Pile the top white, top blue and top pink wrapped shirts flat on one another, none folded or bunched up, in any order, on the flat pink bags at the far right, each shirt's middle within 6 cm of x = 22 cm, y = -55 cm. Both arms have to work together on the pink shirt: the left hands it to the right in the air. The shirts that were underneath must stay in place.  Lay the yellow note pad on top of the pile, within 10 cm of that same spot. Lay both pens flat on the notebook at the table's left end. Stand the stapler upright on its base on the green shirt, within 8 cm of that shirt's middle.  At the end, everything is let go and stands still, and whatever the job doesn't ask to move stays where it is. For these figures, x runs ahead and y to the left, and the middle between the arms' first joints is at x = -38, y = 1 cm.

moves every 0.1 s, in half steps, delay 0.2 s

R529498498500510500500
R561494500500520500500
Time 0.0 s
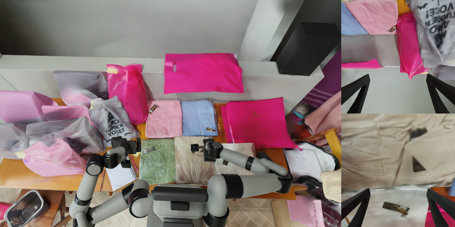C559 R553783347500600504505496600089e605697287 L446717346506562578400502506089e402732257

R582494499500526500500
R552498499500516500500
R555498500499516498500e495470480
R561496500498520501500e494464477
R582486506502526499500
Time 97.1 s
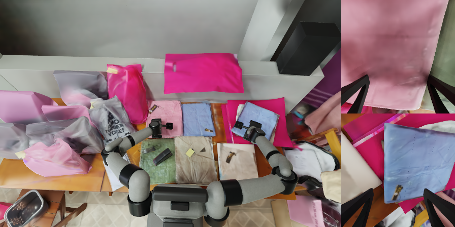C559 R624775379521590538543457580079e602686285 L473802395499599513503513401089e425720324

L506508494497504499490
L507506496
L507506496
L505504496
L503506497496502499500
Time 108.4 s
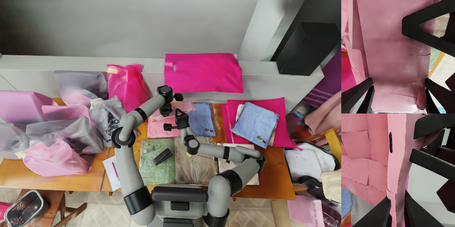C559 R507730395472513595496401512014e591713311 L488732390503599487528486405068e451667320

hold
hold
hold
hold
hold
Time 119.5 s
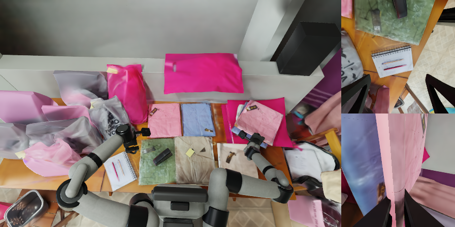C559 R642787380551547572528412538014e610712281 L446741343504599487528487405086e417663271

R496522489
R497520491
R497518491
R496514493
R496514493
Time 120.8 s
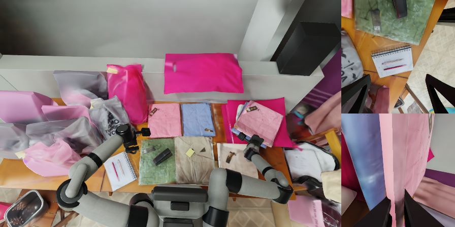C559 R641790378550549571529413540014e610714280 L446741343504599487528487405086e417663271

hold
R500504500498500501514
R500508500498500501506
R498510501500500500523
R502508499502500499517
R489504481502500499511
R477498464
R467490452496498499500
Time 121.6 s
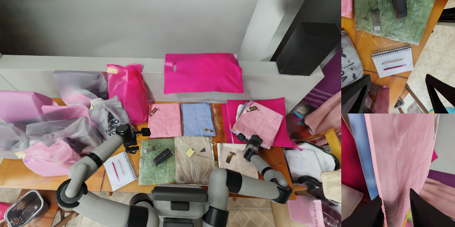C559 R640793377550550571529413541035e610714280 L446741343504599487528487405086e417663271

R469490447492496496500
R463474447484486495500
R450458452477476495500
R443442465477472495500
R443430482478470493500
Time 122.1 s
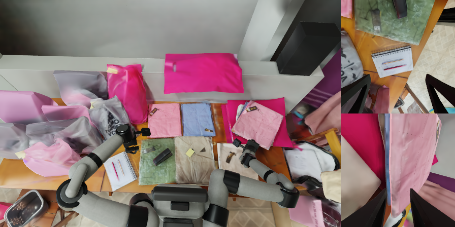C559 R629790366544557570525418551036e612705275 L446741343504599487528487405086e417663271

R441450482478472493500
R438470479477474495500
R457480487484482497500
R455486492486482496505e494484483
R441492495484480497505e498494482
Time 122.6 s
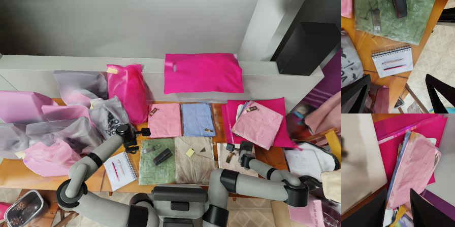C559 R612780361529569566509429570036e608685274 L446741343504599487528487405086e417663271

R442488505489482499500
R439484508489480498500
R438492498484478495500
R444494498486482496500
R442494499487484498500
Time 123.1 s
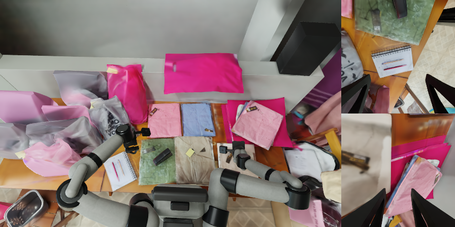C559 R597780358518579558492442581039e607683271 L446741343504599487528487405086e417663271

R433492502485478499500
R441488508489480499500
R440486510489480499506
R430496499483478500506
R436494503487480500500
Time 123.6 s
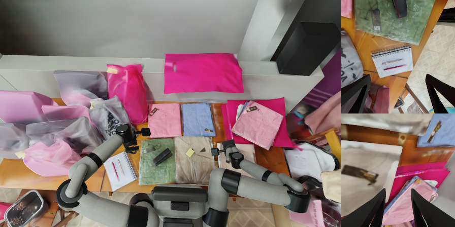C559 R583781357512587548479455587041e608687270 L446741343504599487528487405086e417663271

R437492503487480498500
R431496496482478498500
R437494501487480500500
R437494503487480500505
R431498496482478498505
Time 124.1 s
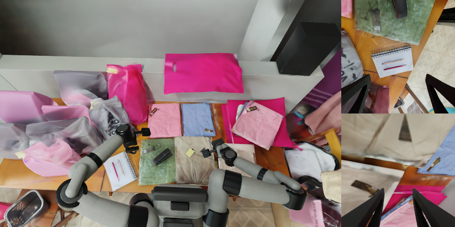C559 R568781356505593536464468588044e609692273 L446741343504599487528487405086e417663271

R436496499487480500500
R437494503487480500500e486508541
R435494501484478497500e482504551
R440486510489480498500
R436484509489480499500
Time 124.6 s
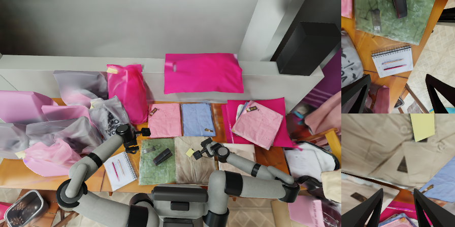C559 R551783353502598519447484584047e607699282 L446741343504599487528487405086e417663271

R435496497483480500500
R439498500485480501500e479508550
R465494504494488500500e483490531
R473494503496492499506
R473494501494492500506
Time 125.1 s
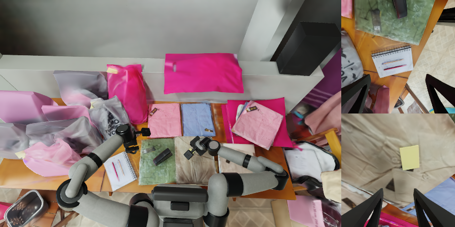C559 R537782353500600509435493575047e604703293 L446741343504599487528487405086e417663271

R470498498492490501500
R475498500494492500500
R482496504496494499500e486488520
R486496503496496501500e487484517
R486494503498496501500
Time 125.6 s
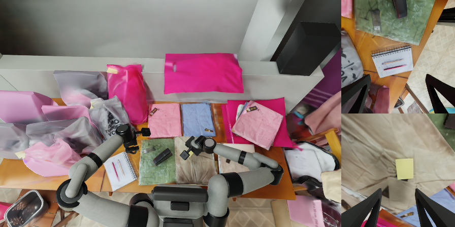C559 R531782353500600503430498571052e601704298 L446741343504599487528487405086e417663271

R486496503498496501500
R487498498496496499500
R491498499496496499500
R492498501
hold
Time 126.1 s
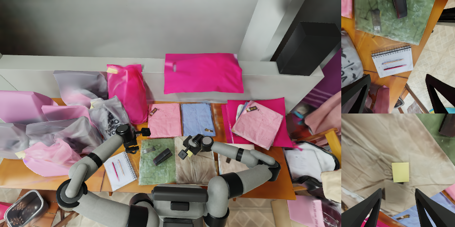C559 R528782352500600500428500569052e599703301 L446741343504599487528487405086e417663271

Re496488501
R503498501e496488501
R501496502
hold
hold
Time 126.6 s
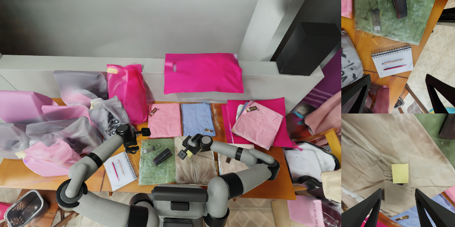C559 R528782352500600500427500569052e598702301 L446741343504599487528487405086e417663271

hold
hold
hold
hold
R502526506500496500500
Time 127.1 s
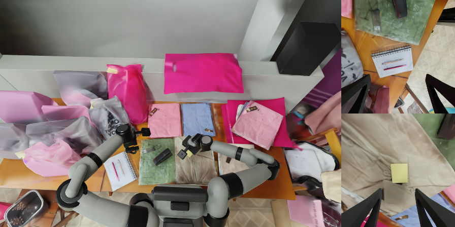C559 R528781353500600500427500569052e598702302 L446741343504599487528487405086e417663271

R503550509500492500500
R502544506500492500500
R497538499
R497534503
R498538501
R499534496
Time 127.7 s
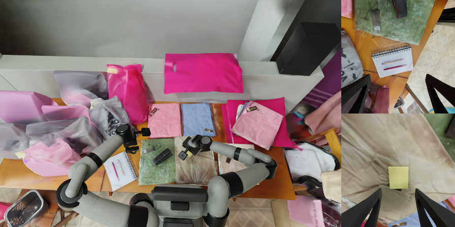C559 R528789354499600501425499566052e597706303 L446741343504599487528487405086e417663271

R497526499
R497520499
R497518499
R498514501
R499514498
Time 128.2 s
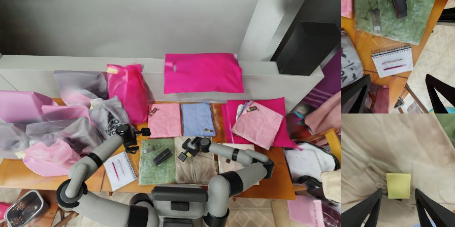C559 R528796354499600500425499566052e597709304 L446741343504599487528487405086e417663271

R497512499
R497514499
R497514499
R499510498500498500460
R499506498500498500460
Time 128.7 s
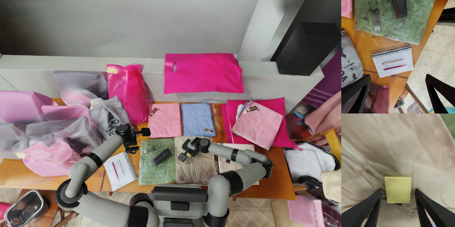C559 R528798354499600500425499566052e596711305 L446741343504599487528487405086e417663271

R500504500500498500460
R500504500500498500464
R500502500500500500464
R500502500500500500464
hold
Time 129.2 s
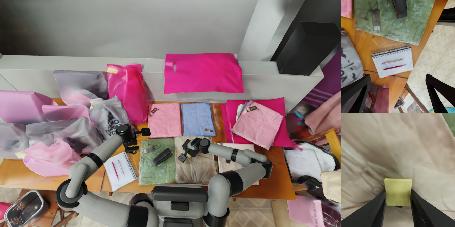C559 R528799354499600500424499565036e597710304 L446741343504599487528487405086e417663271

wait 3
R500454500
R500408500
R521394512504506499490
R543410527508512497490
R565452522503522497490
R574478525504526499490
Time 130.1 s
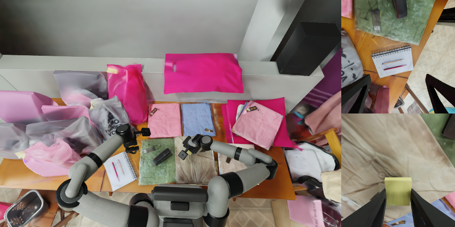C559 R530783355499600501426498568036e599703301 L446741343504599487528487405086e417663271

R573486528504528501490
R574488532506528500490
R576492529506528500490
R573494528504528501490
R549494519503518501490
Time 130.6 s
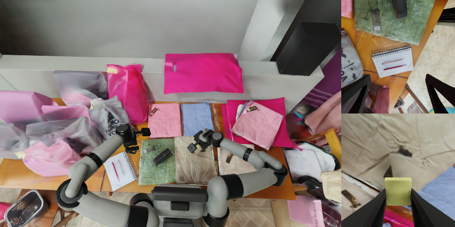C559 R548781362500600505442496581036e602698294 L446741343504599487528487405086e417663271

R549494519504518501490
R558494522504522501490
R573492528504528501490
R553492520504520501490
R546494518504518501490
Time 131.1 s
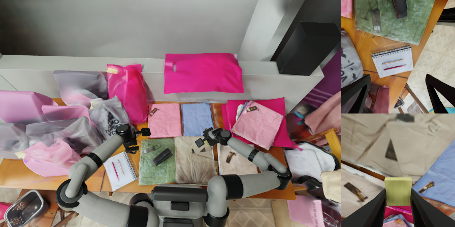C559 R560781366500600507456494589036e604696291 L446741343504599487528487405086e417663271

R557494523504522501490
R574492530506528500490
R553492520504520501490
R546494518503518501490
R557492523504522501490
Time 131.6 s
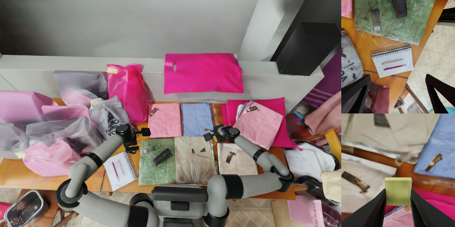C559 R575781372502599511473490596036e605695289 L446741343504599487528487405086e417663271

R574490530506528500490
R548494517504518501490
R546494518504518501490
R557494523505522502490
R572490532507528502490
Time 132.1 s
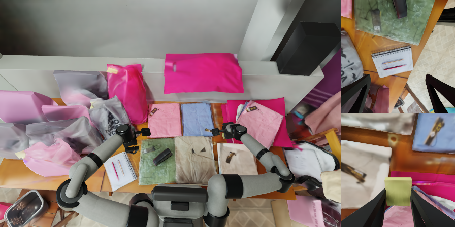C559 R588781377504599513489488599036e605696289 L446741343504599487528487405086e417663271

R545492520503518501490
R538494519503516501490
R546494524505520502490
R567492530507526502490
R544494519504518501490
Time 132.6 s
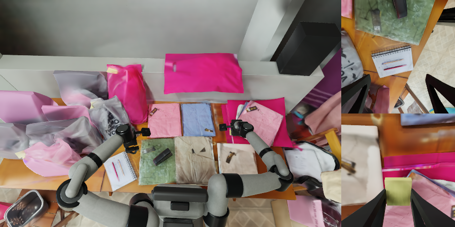C559 R601780382506599515505485599036e605698290 L446741343504599487528487405086e417663271

R536494519503518501490
R543494527505520502490
R566492532505526502490
R546496516503518501490
R536496517503516503490
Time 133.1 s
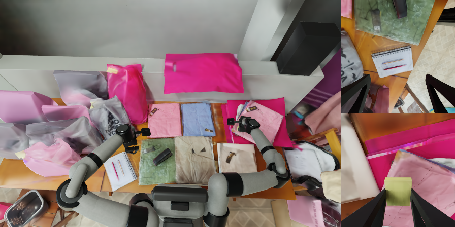C559 R616780388509598518524481595036e605701294 L446741343504599487528487405086e417663271

R543494527505518502490
R565492530505526502490
R542494517503516501490
R532498521503514501490
R546496529504520501490
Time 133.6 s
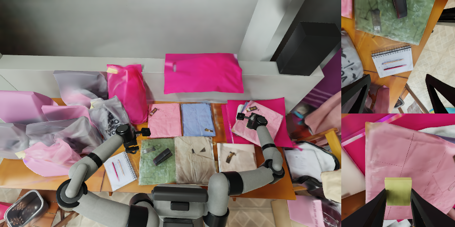C559 R632779392512598519543478588036e602706300 L446741343504599487528487405086e417663271

R561494530504524501490
R534496518503514503490
R509514520503504503490
R502522525503500501490
R507530519501502502490
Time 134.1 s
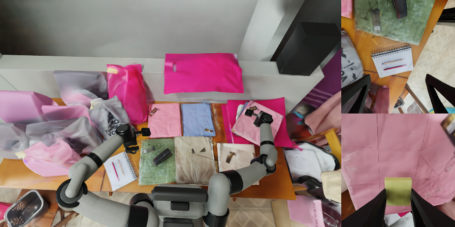C559 R643780397514597520554476580036e597711308 L446741343504599487528487405086e417663271

R505524515
R500516517501502502490
R494506513
R491506510
R496506506
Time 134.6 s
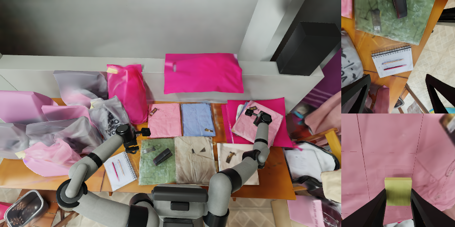C559 R646786400515597520556475579036e592715314 L446741343504599487528487405086e417663271

R497508503
R497506503
R498504505
R498504505
R496504506
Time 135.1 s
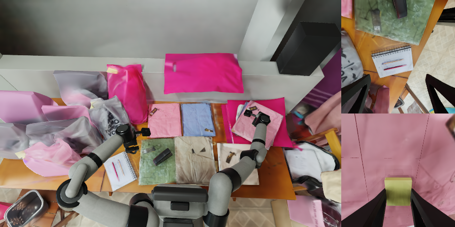C559 R646789400515597519556476579036e590718316 L446741343504599487528487405086e417663271

R497500503501498502516
R497496503501498502516
R499492504503500501515
R499492503503500501505
R501492504
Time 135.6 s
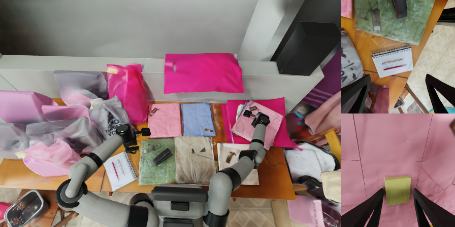C559 R645790401514597520556476579050e590720316 L446741343504599487528487405086e417663271

R503490503
R501494502
hold
R501496504
R499496503
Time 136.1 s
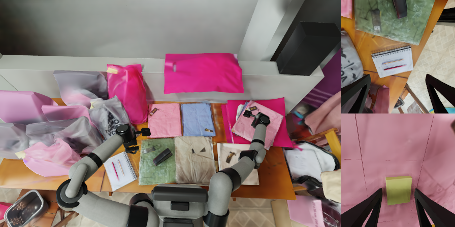C559 R645791400514597520555476580050e590719316 L446741343504599487528487405086e417663271

R498500501
hold
hold
hold
hold
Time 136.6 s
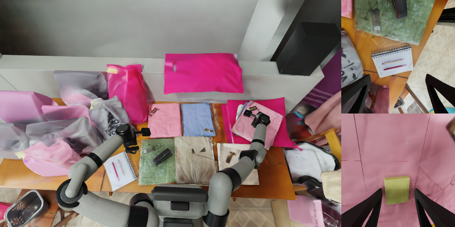C559 R645790401514597521556475579050e590718316 L446741343504599487528487405086e417663271

R493468498
R492462490
R503420484
R499408460503504497500
R479414446
R477436438
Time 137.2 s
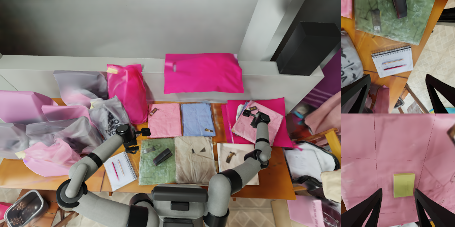C559 R641783397513597518555478580050e594710311 L446741343504599487528487405086e417663271

R480454441
R480466448
R488476470
R492480475
R485484474
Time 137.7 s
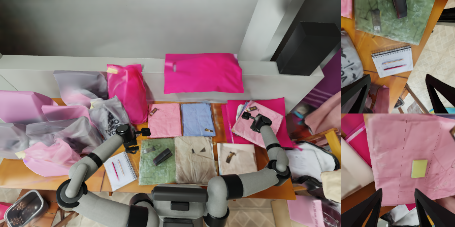C559 R633771385514597519555476580050e603695294 L446741343504599487528487405086e417663271

R484484472
R489484481
R494486483
R495492485
R494494489
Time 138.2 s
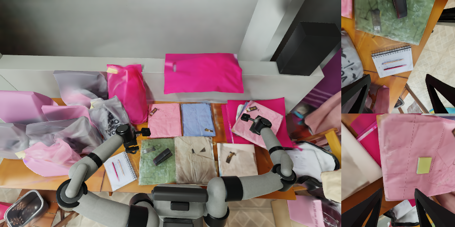C559 R630767380514597520555476580050e604690288 L446741343504599487528487405086e417663271

R494494489
R494494489
R496494489
R496494489
R496496493
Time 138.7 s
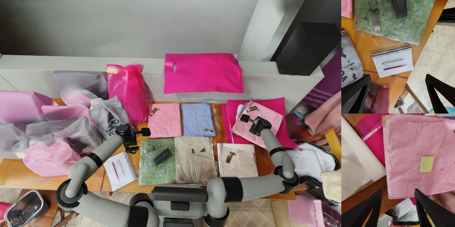C559 R628766378514597520555476580050e604688286 L446741343504599487528487405086e417663271

R499498496
hold
hold
hold
hold
hold
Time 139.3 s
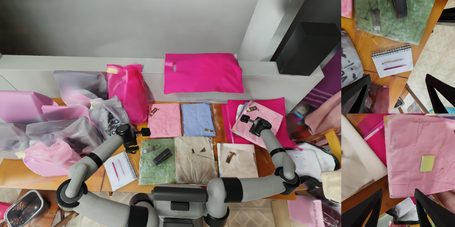C559 R628766377514597520555476580050e604688285 L446741343504599487528487405086e417663271

hold
R488518477496500501500
R474534456493496504500
R471544447491494505500
R476540449491496505500
R472546448491496505500
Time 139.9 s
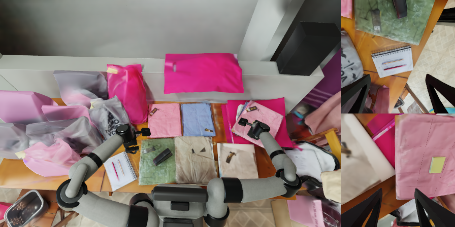C559 R624770370512598517555479581050e605687282 L446741343504599487528487405087e417663271

R469546447491494505500
R471546447490494508500
R473544446490494508500
R472544448491494505500
R467546448491494505500
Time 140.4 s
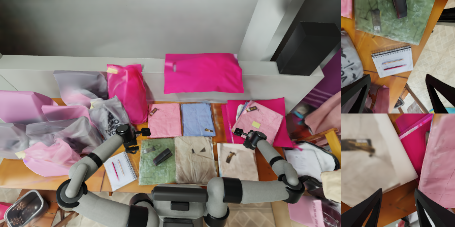C559 R617780357507599509552488585050e605686277 L446741343504599487528487405087e417663271

R467546448492494507500
R469546447490496508500
R475550452491496505500
R476550462495496504500
R480544467495496504500
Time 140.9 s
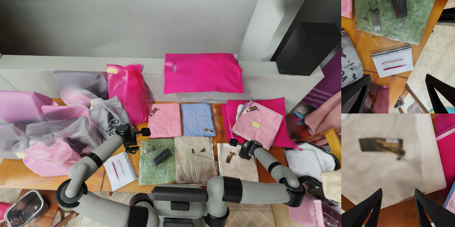C559 R610791345503600502549497587050e606687275 L446741343504599487528487405087e417663271

R486538477
R490534489
R490534491
R487530494
R492520496
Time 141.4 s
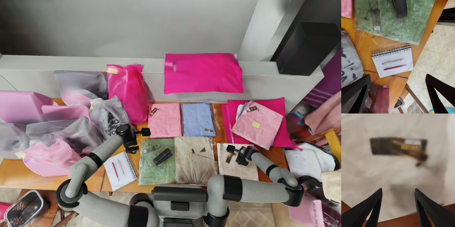C559 R607800340501600501548499588050e606689276 L446741343504599487528487405087e417663271

R495518498
R496518499
R496518499
R496516499
R496516501
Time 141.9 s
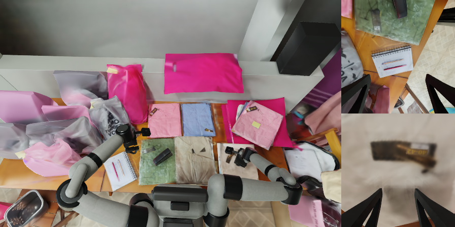C559 R606803339501600500548499588050e606691277 L446741343504599487528487405087e417663271

R494516502
R494514502
R494508502
R497504503
R497504503
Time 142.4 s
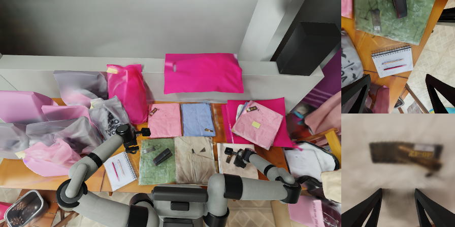C559 R606806339501600500547499588050e607693278 L446741343504599487528487405087e417663271

R497504503
R497504503
R496506501
R496506499
R496504499
R496504499
R496504499
R496504499
R496504499
R496504501
R498506501
R497508499
R497506491
R493506481500502500500
R490504478
R493506473
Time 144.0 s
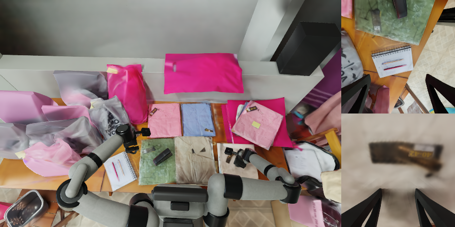C559 R606806339501600501548499588051e607693278 L446741343504599487528487405087e417663271

R492508471494504502500
R493508473494504502500
R493508473494502502500
R494508470
R493508468
